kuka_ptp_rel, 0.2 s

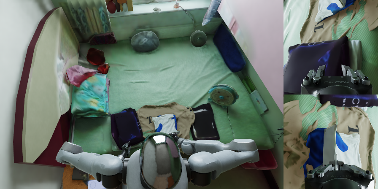R joints -20 23 -76 114 -6 -32 8, 312 -186 110, 54 28 -79, 79 13 59, 8. L joints 20 -30 99 -111 -18 20 -56, 234 179 97, 69 -29 -67, -73 -25 -64, 43. Camera -23 49 1462, 49 1 -87, -2 -100 -2

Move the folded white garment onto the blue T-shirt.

R: PTP_REL {A1 -2.58, A2 0.71, A3 -0.66, A4 -1.24, A5 -0.82, A6 -0.43, A7 4.60}
R: GRIP(0.0)
L: GRIP(43.6)
